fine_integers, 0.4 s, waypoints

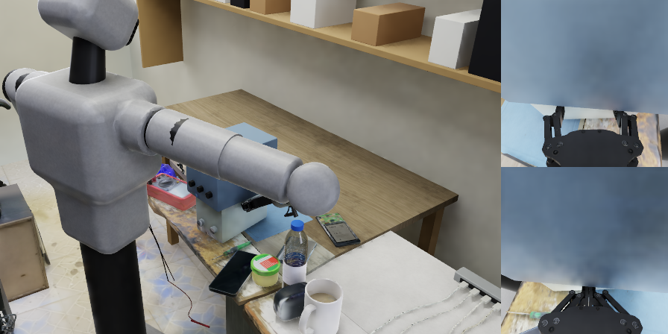R 304 -188 95, 14 80 -58, 98 -19 -2, 0. L 340 -62 94, -10 -86 -49, -98 16 -8, 72. Camera -657 -843 831, 74 49 -47, 56 -83 1
30392,-18827,9456,-18278,-14928,-9197,0,34035,-6208,9368,14077,-17286,9054,7240

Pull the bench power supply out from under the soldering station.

30568,-18660,10378,-18157,-14971,-9311,0,34036,-6491,10487,13927,-17288,9210,7240
